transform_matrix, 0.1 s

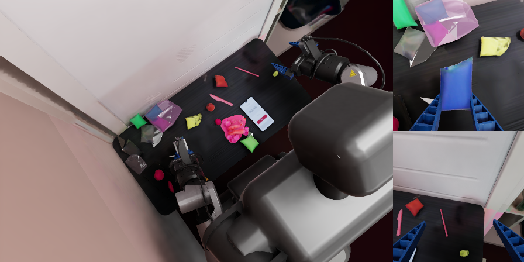R 341 -313 191, 79 22 -57, 26 -97 -2, 101. L 278 187 65, 61 -15 -78, -26 -97 -1, 36. Camera 155 207 1243, 13 -10 -99, -58 -81 0
right matrix: 0.555 0.258 0.791 0.341 0.132 -0.966 0.223 -0.313 0.821 -0.019 -0.570 0.191; gripper: 0.101
left matrix: 0.752 -0.258 0.607 0.278 -0.208 -0.966 -0.152 0.187 0.625 -0.012 -0.780 0.065; gripper: 0.036

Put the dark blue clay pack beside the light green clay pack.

left matrix: 0.702 -0.449 0.553 0.234 -0.370 -0.893 -0.255 0.139 0.609 -0.025 -0.793 0.063; gripper: 0.000
